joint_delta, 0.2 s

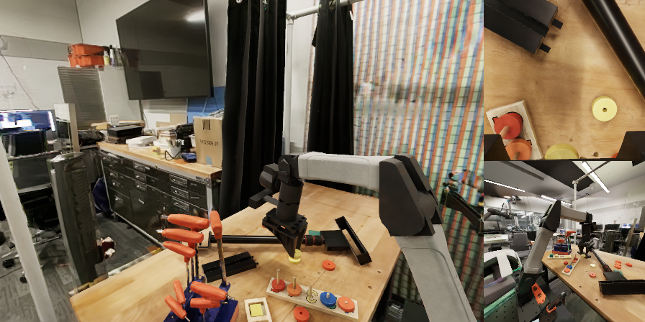R joints -6 116 110 -75 -2 -14, 378 -48 85, 15 2 -99, 13 -99 0, 32. Camera 75 452 492, 69 -68 -25, -71 -71 -2

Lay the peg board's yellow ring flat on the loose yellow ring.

R462557569483487458488
